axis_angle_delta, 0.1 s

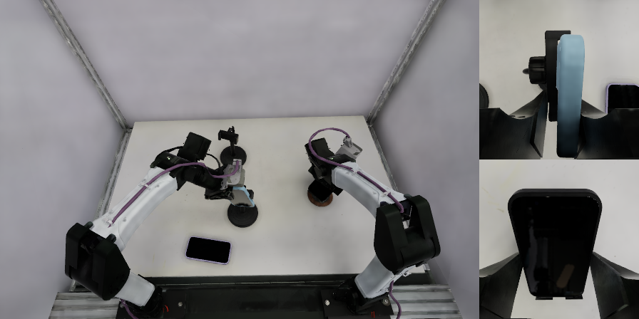R 380 -286 105, 46 -52 -72, -76 -65 -1, 76. L 281 56 199, -3 -77 -64, -98 14 -12, 24. Camera -81 20 904, 57 2 -82, -1 -100 -2

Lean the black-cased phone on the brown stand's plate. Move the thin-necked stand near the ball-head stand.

right position: -0.4 0.2 -0.3; rotation: 0.34 0.91 0.24 1.6; gripper: 4.1
left position: -0.1 0.2 -0.3; rotation: 0.87 0.50 -0.04 1.0; gripper: 0.0
